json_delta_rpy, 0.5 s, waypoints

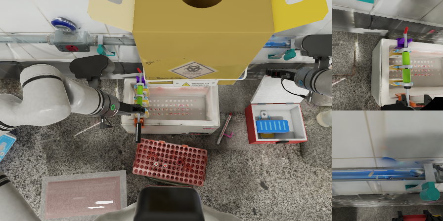R 471 -355 232, 56 1 -83, 2 -100 0, 44. L 328 103 233, 17 -30 -94, 0 -95 30, 39. Camera 149 5 845, 29 0 -96, 1 -100 0

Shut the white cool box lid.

{"right": {"position": {"x": -56.8, "y": -0.9, "z": 10.1}, "rotation": {"roll": 0.1, "pitch": 0.2, "yaw": 0.1}, "grip": 0.65}, "left": {"position": {"x": -0.3, "y": 0.0, "z": -0.1}, "rotation": {"roll": 0.0, "pitch": 0.2, "yaw": -0.1}, "grip": 0.64}}
